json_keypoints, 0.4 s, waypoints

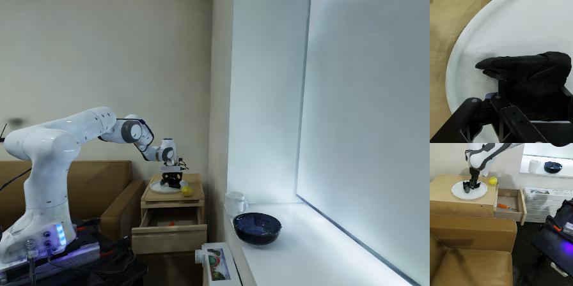R 778 255 218, 18 6 -98, -60 80 -6, 56. Camera -205 -846 709, 79 60 -13, 60 -80 1
{"arm": {"points": [755.8, 247.6, 335.6, 800.8, 224.7, 220.3, 754.7, 285.4, 215.5]}}

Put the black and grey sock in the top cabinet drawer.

{"arm": {"points": [733.2, 225.3, 461.6, 766.1, 218.0, 344.9, 743.9, 247.2, 342.6]}}
